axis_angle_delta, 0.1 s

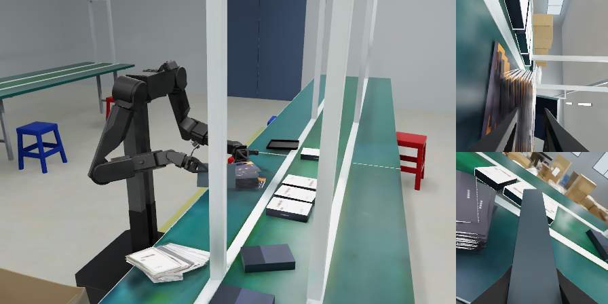R 325 -127 134, 94 13 -32, 27 -85 45, 30. L 415 195 74, 63 -77 -7, 4 -5 100, 29. Camera 993 -1665 832, -32 88 -34, 94 34 0

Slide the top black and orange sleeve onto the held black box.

right position: 0.0 0.0 0.3; rotation: -0.66 0.31 0.69 0.2; gripper: 0.0
left position: 0.7 -0.8 0.0; rotation: 0.41 0.62 -0.66 0.1; gripper: 3.0
